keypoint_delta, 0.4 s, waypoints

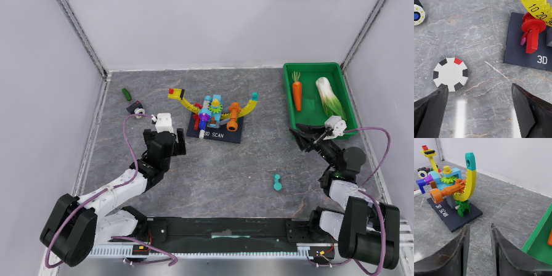R 262 746 441, -63 -15 76, 77 0 64, 24. L -174 835 458, -2 43 90, 100 -1 2, 80. Camera 948, -4 88 48, 100 4 0

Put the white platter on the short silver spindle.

R500500500503500503496500497 L464532498496517495487513489
